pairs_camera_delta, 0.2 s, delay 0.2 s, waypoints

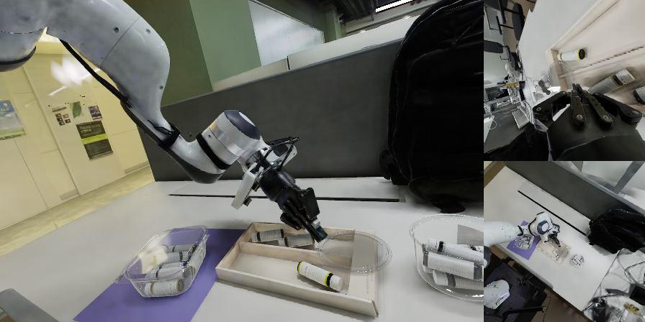R 161 153 490, 56 72 -41, -24 62 75, 2. Camera 341, -22 -94 -24

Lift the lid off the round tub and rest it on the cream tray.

position x=+1 y=+4 z=+4 rotation rx=+0.1 ry=+0.3 rz=+0.6 grip=-2
